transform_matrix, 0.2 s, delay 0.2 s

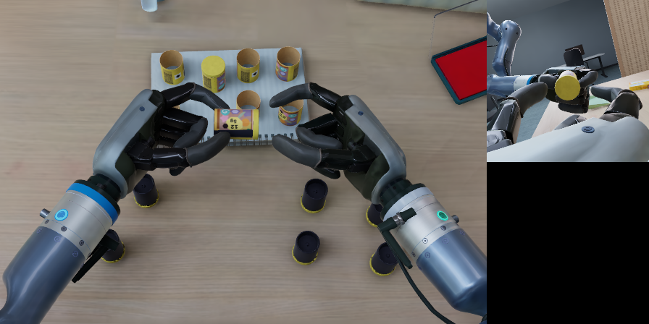R 336 -40 203, 6 97 23, 96 1 -30, 48, tips 16 47 143, 13 130 146, 1 82 87, -17 76 79, -36 79 73. L 335 14 202, 12 -93 34, 96 1 -30, 31, tips 12 54 145, 14 120 143, 21 79 98, 37 78 84, 54 84 80. Camera -8 2 879, 41 -1 -91, 0 -100 1
right matrix: 0.291 0.955 0.058 0.336 -0.236 0.013 0.972 -0.040 0.927 -0.296 0.229 0.203; gripper: 0.048; thumb: 0.016 0.047 0.143; index: 0.013 0.130 0.146; middle: 0.001 0.082 0.087; ring: -0.017 0.076 0.079; little: -0.036 0.079 0.073
left matrix: -0.271 0.955 0.120 0.335 -0.360 0.015 -0.933 0.014 -0.893 -0.296 0.340 0.202; gripper: 0.031; thumb: 0.012 0.054 0.145; index: 0.014 0.120 0.143; middle: 0.021 0.079 0.098; ring: 0.037 0.078 0.084; little: 0.054 0.084 0.080

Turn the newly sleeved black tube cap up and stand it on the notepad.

right matrix: 0.289 0.955 0.065 0.336 -0.228 0.003 0.974 -0.033 0.930 -0.296 0.219 0.202; gripper: 0.055; thumb: 0.016 0.048 0.143
left matrix: -0.266 0.956 0.124 0.336 -0.364 0.019 -0.931 0.015 -0.892 -0.293 0.343 0.204; gripper: 0.025; index: 0.014 0.121 0.143
